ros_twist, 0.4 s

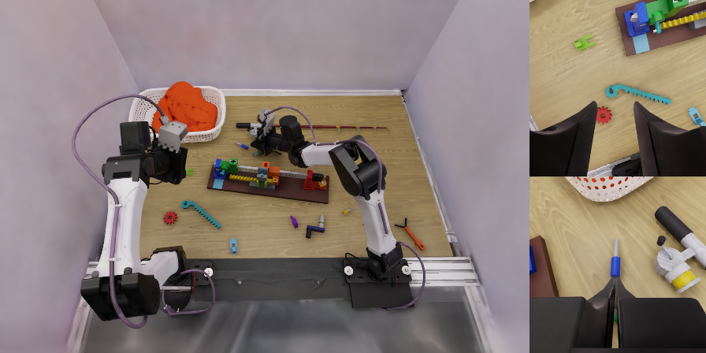R 460 78 51, 48 82 -31, 84 -53 -11, 0. L 249 291 213, 60 -26 -76, -40 -92 0, 41. Camera -183 49 938, 49 -1 -87, -1 -100 1

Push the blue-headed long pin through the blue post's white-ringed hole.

right_twist: {linear: {x: 0.000, y: 0.000, z: -0.001}, angular: {x: -0.01, y: 0.00, z: 0.02}}
right_gripper: {position: 0.029}
left_twist: {linear: {x: 0.000, y: 0.000, z: 0.000}, angular: {x: 0.00, y: 0.00, z: 0.00}}
left_gripper: {position: 0.042}
